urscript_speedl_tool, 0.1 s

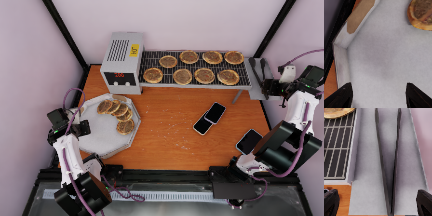R 494 610 494, 4 64 77, 100 2 -6, 79. L -407 741 344, -20 83 52, 96 6 28, 55. Camera 851, -1 85 52, 100 2 0

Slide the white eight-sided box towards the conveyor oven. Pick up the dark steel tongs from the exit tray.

speedl(in_tool([-0.006, 0.000, 0.001, 0.00, 0.00, 0.00]), a=5) # right
rq_move(31) # right
speedl(in_tool([-0.044, -0.061, -0.022, 0.12, -0.13, -0.28]), a=5) # left
rq_move(112) # left
